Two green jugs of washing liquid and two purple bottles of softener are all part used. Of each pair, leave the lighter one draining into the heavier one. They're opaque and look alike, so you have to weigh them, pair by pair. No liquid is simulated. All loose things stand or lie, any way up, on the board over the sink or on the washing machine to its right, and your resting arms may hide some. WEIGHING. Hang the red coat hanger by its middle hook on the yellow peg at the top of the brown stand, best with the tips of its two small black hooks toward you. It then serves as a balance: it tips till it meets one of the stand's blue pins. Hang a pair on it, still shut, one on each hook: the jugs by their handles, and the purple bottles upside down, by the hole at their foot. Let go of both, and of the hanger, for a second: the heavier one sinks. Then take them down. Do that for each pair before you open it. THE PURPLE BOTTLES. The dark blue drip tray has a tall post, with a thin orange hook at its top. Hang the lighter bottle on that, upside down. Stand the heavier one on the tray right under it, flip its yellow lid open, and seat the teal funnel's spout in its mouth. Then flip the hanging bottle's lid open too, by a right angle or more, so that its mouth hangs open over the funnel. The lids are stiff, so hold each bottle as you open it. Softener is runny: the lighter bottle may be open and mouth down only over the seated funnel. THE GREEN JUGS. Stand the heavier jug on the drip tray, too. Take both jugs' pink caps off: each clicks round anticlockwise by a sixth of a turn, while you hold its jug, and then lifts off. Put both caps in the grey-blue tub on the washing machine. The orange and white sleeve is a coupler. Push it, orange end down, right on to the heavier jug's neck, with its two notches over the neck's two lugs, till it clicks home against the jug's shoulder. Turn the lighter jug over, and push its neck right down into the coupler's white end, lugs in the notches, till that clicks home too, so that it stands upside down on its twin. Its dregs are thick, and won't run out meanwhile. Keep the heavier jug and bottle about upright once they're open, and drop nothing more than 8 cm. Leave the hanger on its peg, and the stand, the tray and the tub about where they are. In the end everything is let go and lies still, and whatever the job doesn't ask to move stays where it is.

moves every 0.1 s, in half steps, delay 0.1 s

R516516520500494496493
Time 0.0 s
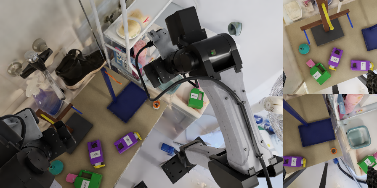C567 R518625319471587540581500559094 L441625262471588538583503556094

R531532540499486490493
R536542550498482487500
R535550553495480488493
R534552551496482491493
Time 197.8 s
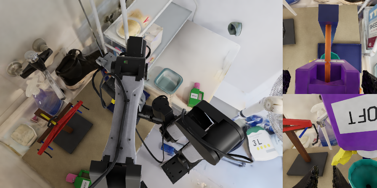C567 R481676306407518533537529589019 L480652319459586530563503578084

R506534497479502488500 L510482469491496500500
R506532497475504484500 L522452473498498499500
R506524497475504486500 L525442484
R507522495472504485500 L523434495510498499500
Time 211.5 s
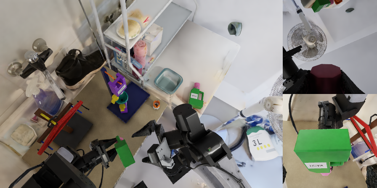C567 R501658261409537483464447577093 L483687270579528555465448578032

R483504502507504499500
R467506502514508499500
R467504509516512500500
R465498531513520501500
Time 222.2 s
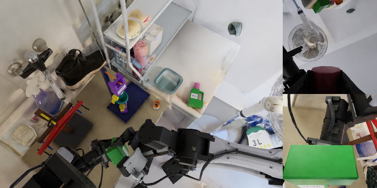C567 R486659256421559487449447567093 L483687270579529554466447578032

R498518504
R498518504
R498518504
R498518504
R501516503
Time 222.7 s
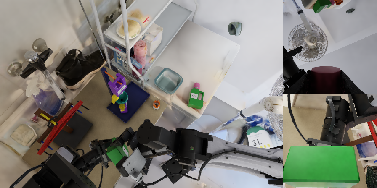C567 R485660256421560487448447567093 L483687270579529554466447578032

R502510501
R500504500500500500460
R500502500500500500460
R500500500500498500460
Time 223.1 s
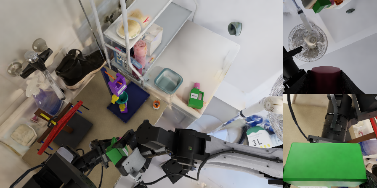C567 R486662256422561488448448568076 L483687270579529554466447578032

R500500500500498500460
R500500500500498500460
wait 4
L500500500500500500525
L500500500500500500525
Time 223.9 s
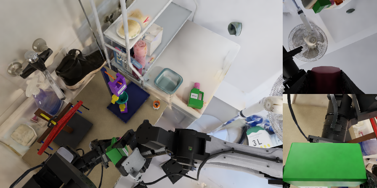C567 R486662256422561488448448568077 L483688270579529554466447578034

L509500489499506502522
R499496497 L517500477496512503500
R499494497 L490492465496512503500
R501494498 L463486452496510503500
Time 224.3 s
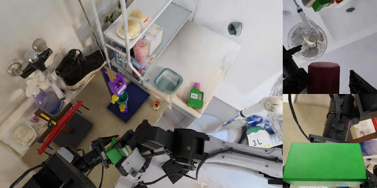C567 R486663256423562487447448567077 L483687270580528553466448578055

R501496498 L459488459496508503500
L451486461501510514500
L453484461501514523500
L451478461503516536500
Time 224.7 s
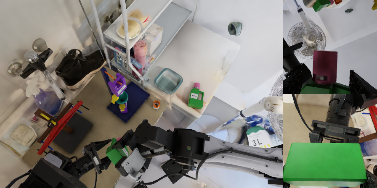C567 R486663256423562487447448567077 L476685265579529555464449578055

L451470464505516549500
L460458469505520557500
L460452473505522562500
L460452478503520561500
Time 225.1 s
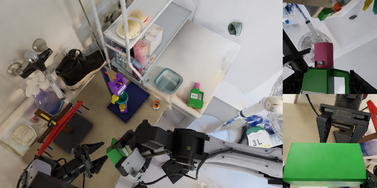C567 R486663256423562487447448567077 L468679262573544552481440578055

L461454480503520561500
L461450483503520561500
L459446487504520564500
R489486508509500509490 L460444489503518565500
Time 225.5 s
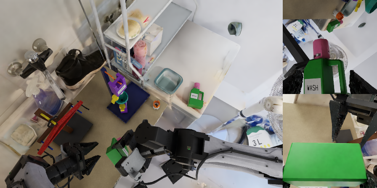C567 R486663256423562487447448567077 L464672261564559550499436577055

R477474513515498518490 L459444491503518565500
R460490531526500519490 L464448494501518560500
R447510551532502520490 L465454497501516556500
R439526565538506519490 L468456496502514551500
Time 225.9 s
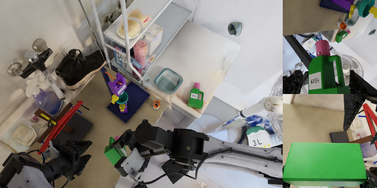C567 R483663257420559489449442563077 L459663261549573548521436574055

R450518557531508515490 L472468496500510541500
R453508561536508518490 L470462500503510545500
R452506570539510521490 L471456502503512548500
R453514577541512520490 L468448505505512549500
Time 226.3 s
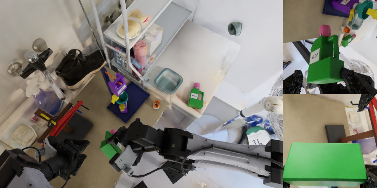C567 R478671263420560495449437558077 L457660261542577547530439573055

R455522585543516517490 L467446507507510550500
R455516589544516515490 L469448506507510550500
R452502590545516518490 L472452505506510547500
R451498594545516518490 L471452507506508547500
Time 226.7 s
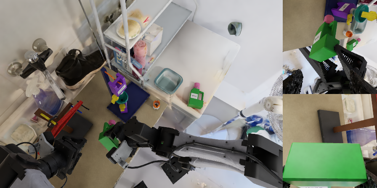C567 R473682274420560509452428550077 L456653262532582547542443570055

R448500595546516516490 L468452508507508545500
R451500594544518515490 L468454508507508545500
R449502593549520515490 L466450508507506545500
R449500593555520517490 L466448508508506548500
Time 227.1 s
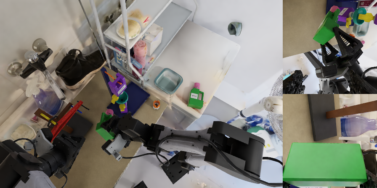C567 R468689284422558522454421541077 L455649263526584547550447568055

R457488579550518516490 L468454508508506543500
R458480564555518517490 L467454507508506543500
R456474551558520518490 L464452507507504545500
R462474536564524517490 L463448509509506546500
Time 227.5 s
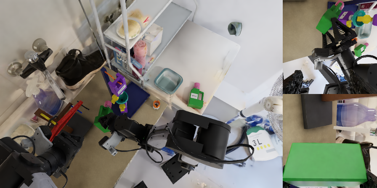C567 R463696292423552537455415527077 L454646263520586547555451567055

R469466524565526515490 L465446510511506547500
R479448521566532516490 L465448510512504545500
R489442519563536514490 L465450510510504544500
R497446521559544510490 L465450510511504543500
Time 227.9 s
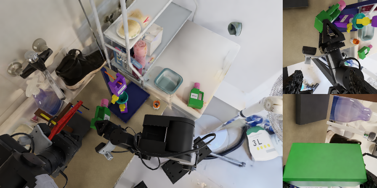C567 R460698289425540553455411505077 L454643263515587547560454566055

R501450523556548506490 L462448511511504543500
R500452530554552502490 L464450512512504541500
R503458531551556498490 L466450511512504541500
R504466530539548499490 L469454510513504539500
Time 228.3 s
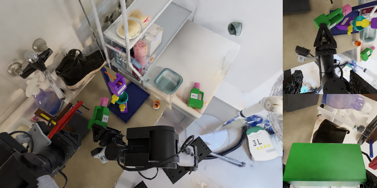C567 R458695289433529569453412491077 L453641264511587547562457565055

R504474523530540500490 L469458510512502536500
R505482516521532503490 L469460510511502534500
R501488510517528502490 L469462510511502534500
R499490506515524502490 L467462509509502533500
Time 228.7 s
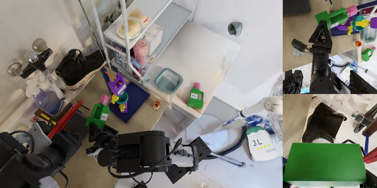C567 R456694290444519581451414487077 L453640263510587548563458565055

R502488505512520502490 L467464509509502533500
R507490508511516501490 L471466511511502529500
R510492508509514500490 L475476512509502521500
R510494508506512501490 L478486511507500516500
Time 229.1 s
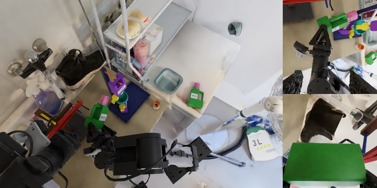C567 R455693290446517583451414486077 L452637263503587549567462563055

R508494507506512501490 L483494511504500509500
R508494507506512501490 L489498508
R506494506506510501490 L497500505
R504494505504508502490 L499502502
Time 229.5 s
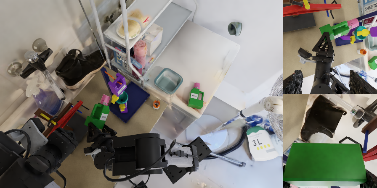C567 R456693291449516585450415486077 L449635265498586551570465562055

R503496504
hold
L503504499
hold
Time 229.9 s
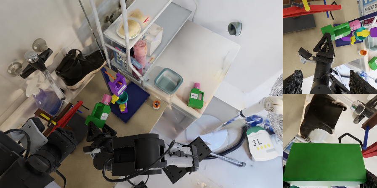C567 R456692291451514586450414486077 L449635265497586551570465562055

hold
hold
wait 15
R485508503501496498490
R471514507504492497490
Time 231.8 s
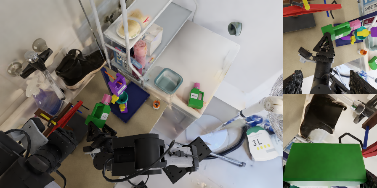C567 R456692291451514586451414486077 L449636265498586551570465562055

R462510515503494499490
R459496521
R472484521503500506490
R487486516
